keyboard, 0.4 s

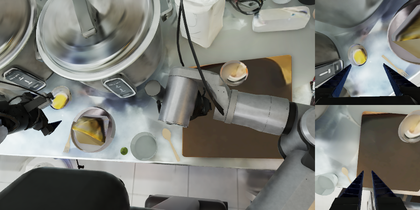R -60 755 191, 0 98 18, 100 -2 10, 26. L -594 754 231, 11 90 41, 50 31 -81, 102. Camera 851, -22 93 28, 97 23 0

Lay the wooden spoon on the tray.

R> a42 f2 s41 k1 q7 x1
